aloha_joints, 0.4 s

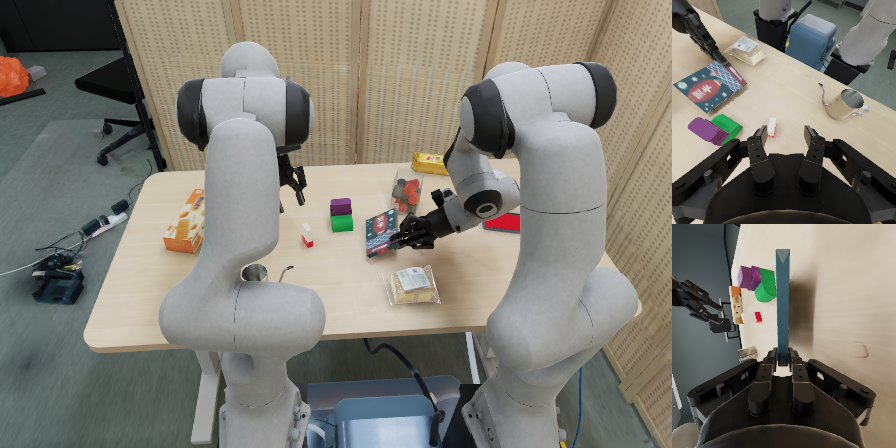R joints 25 24 -22 -137 86 115 -110, 448 -64 65, 2 83 -56, -4 -56 -83, 17. L joints -3 33 9 -96 -20 92 110, 520 228 136, -54 -32 -78, -60 79 10, 57. Camera -421 106 927, 74 0 -68, 0 -100 0
[-0.049, 0.578, 0.163, -1.682, -0.345, 1.601, 1.914, 0.67, 0.443, 0.424, -0.388, -2.392, 1.499, 2.015, -1.916, 0.20]

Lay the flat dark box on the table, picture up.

[0.030, 0.996, 0.085, -1.108, -0.338, 1.284, 2.040, 0.59, 0.436, 0.452, -0.377, -2.374, 1.551, 2.007, -1.958, 0.39]
